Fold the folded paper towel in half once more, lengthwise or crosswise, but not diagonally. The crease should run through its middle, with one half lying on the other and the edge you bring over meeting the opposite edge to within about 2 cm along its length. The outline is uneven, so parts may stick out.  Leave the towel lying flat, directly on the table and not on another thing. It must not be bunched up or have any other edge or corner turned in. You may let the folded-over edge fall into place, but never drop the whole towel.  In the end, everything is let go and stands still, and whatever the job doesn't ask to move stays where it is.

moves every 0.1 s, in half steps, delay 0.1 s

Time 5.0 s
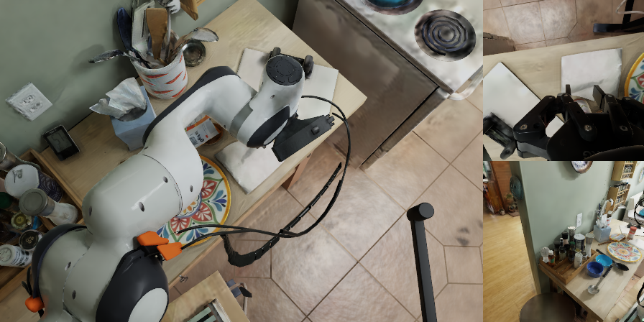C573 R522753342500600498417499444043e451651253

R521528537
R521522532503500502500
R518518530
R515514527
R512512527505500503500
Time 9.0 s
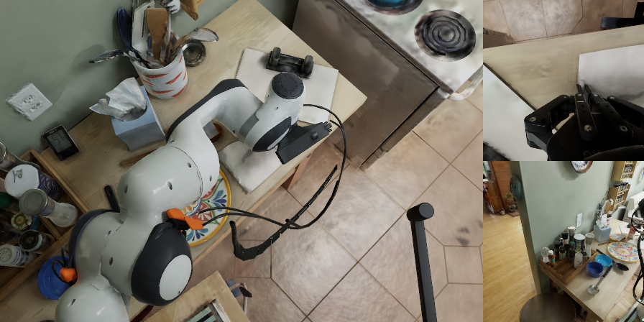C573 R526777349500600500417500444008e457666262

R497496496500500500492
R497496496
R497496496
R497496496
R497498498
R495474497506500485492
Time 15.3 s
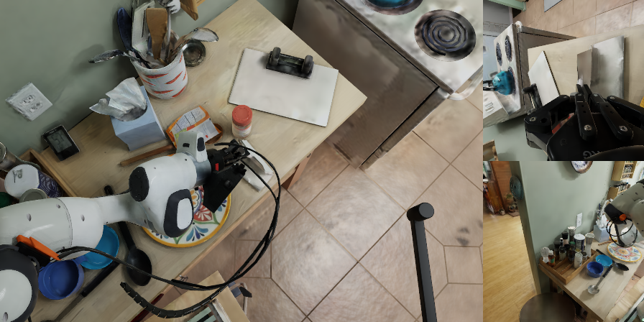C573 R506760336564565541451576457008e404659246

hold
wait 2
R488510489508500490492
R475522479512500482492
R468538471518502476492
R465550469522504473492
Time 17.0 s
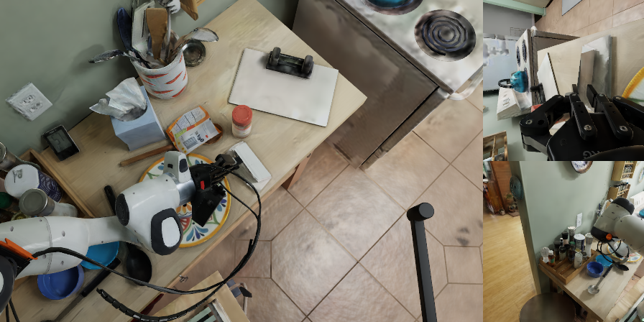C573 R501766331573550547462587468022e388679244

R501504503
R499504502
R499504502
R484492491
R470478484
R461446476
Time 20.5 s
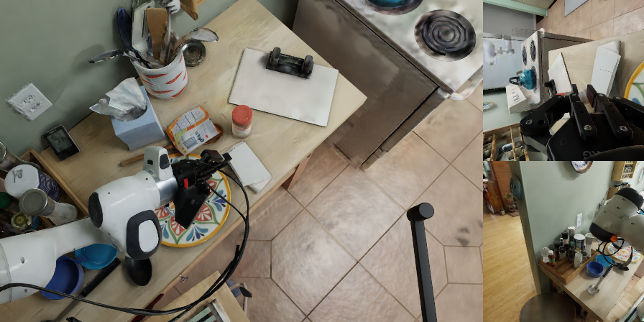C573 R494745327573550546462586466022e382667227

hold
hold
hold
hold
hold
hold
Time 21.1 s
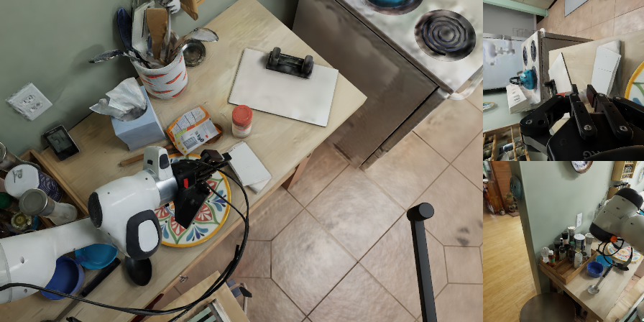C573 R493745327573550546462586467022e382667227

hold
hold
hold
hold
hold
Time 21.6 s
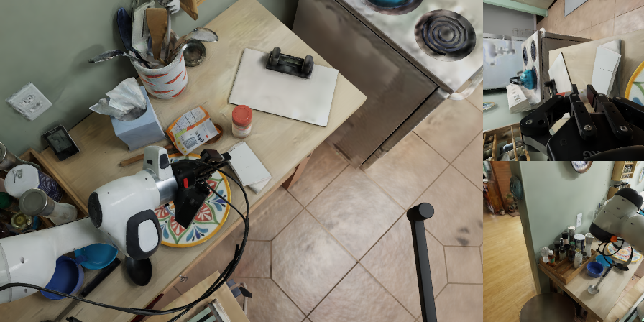C573 R493745327573550547462586467022e382667227

hold
hold
hold
hold
hold
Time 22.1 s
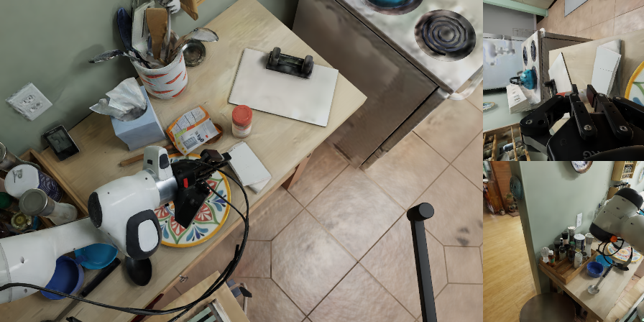C573 R493745327573550547462586467022e382667227

done
